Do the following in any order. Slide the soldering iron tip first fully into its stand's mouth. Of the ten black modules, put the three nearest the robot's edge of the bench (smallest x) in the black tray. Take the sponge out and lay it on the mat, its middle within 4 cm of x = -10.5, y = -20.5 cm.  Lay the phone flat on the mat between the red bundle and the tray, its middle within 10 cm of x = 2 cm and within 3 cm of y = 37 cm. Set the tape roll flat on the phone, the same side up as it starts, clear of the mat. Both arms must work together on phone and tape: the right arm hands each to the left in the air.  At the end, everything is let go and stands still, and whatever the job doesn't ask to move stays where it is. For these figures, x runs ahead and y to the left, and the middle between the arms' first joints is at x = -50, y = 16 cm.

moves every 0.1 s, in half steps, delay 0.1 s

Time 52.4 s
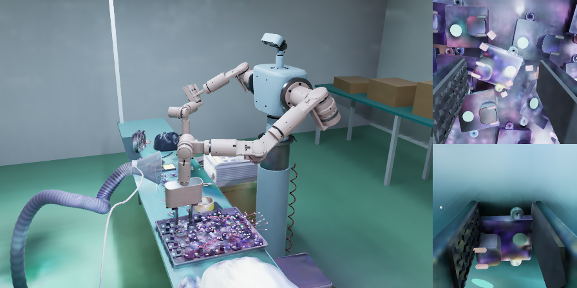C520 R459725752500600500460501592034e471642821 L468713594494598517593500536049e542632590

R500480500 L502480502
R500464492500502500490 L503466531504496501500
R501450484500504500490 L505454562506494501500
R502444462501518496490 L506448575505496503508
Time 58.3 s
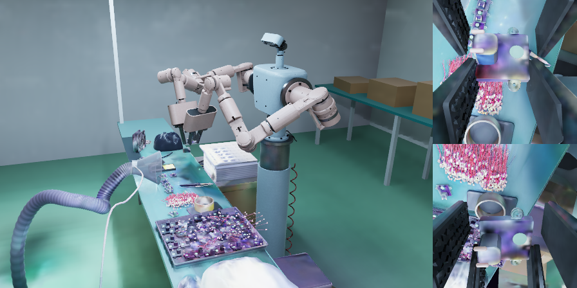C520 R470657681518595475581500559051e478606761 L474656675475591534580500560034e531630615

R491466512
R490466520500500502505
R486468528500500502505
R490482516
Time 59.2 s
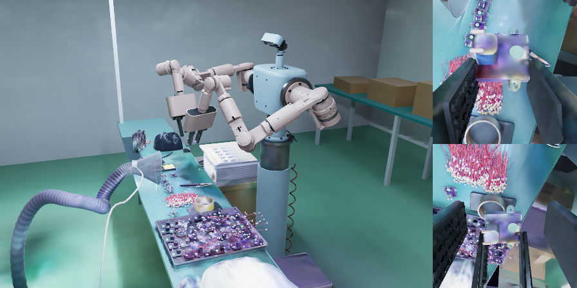C520 R467650685517595475581501559055e476602764 L474656675475591534580500560034e532630614

L489542446494506499490e513514468
L488562422493508496490e522520456
L491580398489508494490e528524445
L496590378489508494490e536524436
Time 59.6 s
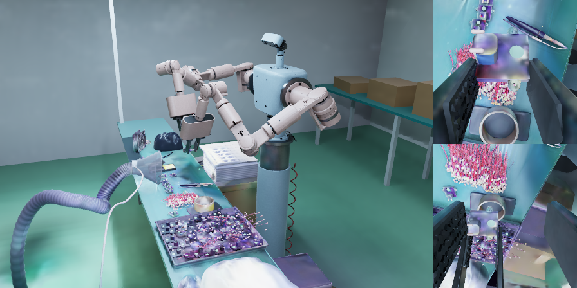C520 R467650685517595475581501559055e476602764 L472668661479593529585503553034e536634606

L503598364489510494490e541526431
L511602353488510491490e546522430
L522600349488510491490e550518431
L532592349490510492490e551516433
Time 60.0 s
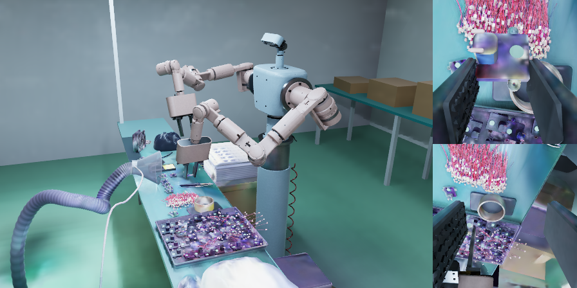C520 R467650685517595475581501559055e476602764 L473688631486596523590503544034e544638593

L539584357490508492490e552512440
L540572372489508494490e546508449
L540558392491508494490e540506457
L534542417495504495490e531504470
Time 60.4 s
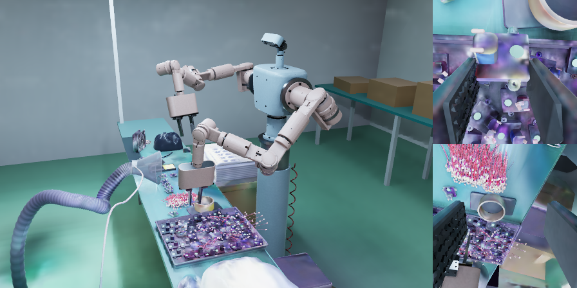C520 R467650685517595475581501559055e476602764 L481703605492598517593501536034e553640582

L521524451e518502481
L508510481e508500493
L503502497
hold
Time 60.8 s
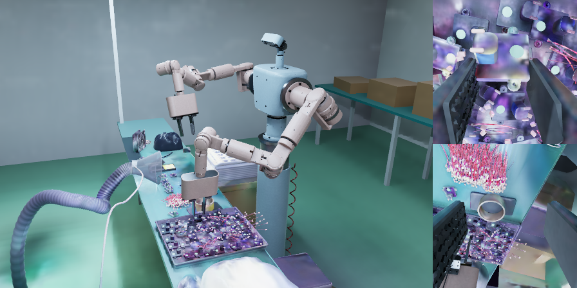C520 R467650685517595475581501559055e476602764 L484707598494598516593500536034e557641579

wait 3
R498502502e500500502
R490512506500494502500e497508505
R479526512499488506500e494518509
R470540518500484510500e491528514
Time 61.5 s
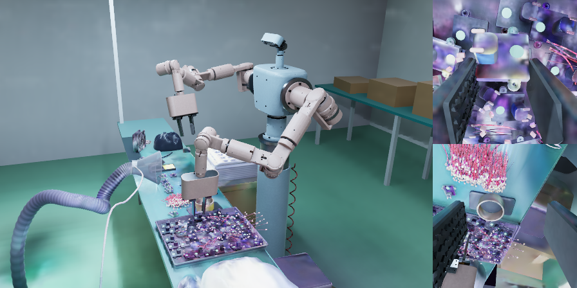C520 R467650686517595475578502562055e476603764 L484707598493598516593500536034e557641579

R464552527501480513500e490536520
R460562532501476515500e488542526
R455572539501472516500e487550532
R453580545502468517500e489554534
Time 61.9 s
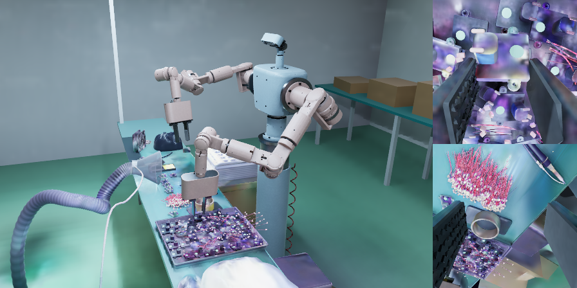C520 R459661692512597477565510575055e473611769 L484707598493598516593500536034e557641579

R455586550504464517500e490554535
R456588554506462518500e494558538
R459590559506462518500e495558540
R464590562509460516500e499560543
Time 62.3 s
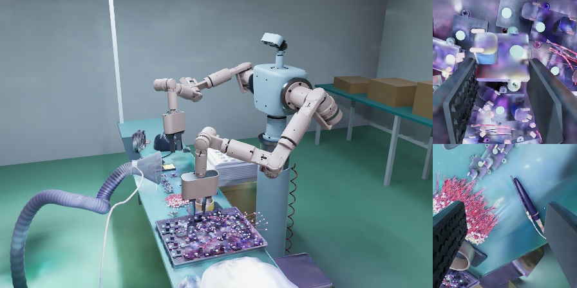C520 R450679702504598482539515591055e472622776 L484707598493598516593500536034e557641579

R468588565511460515500e501556541
R474584564511460515500e503554542
R478578563512462513500e505552542
R483572558510464510500e508546541
